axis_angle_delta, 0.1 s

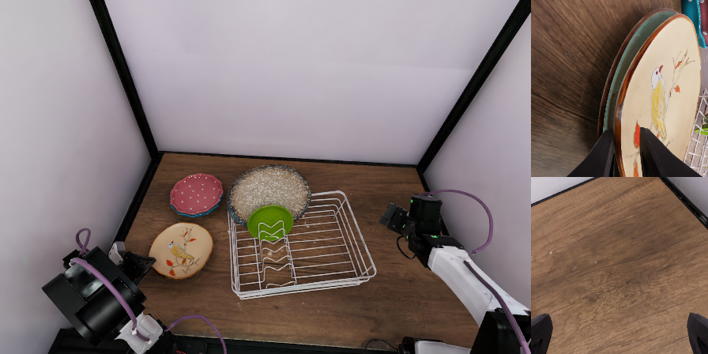R 370 -349 153, 74 -23 -63, -40 -90 -14, 88. L 225 413 46, 65 -38 -65, 48 -47 75, 16. Camera -130 61 859, 67 2 -74, 6 -100 2

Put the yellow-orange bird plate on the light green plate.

right position: 0.0 0.3 0.2; rotation: -0.40 -0.07 0.91 0.8; gripper: 8.4
left position: 0.0 0.0 0.0; gripper: 1.6
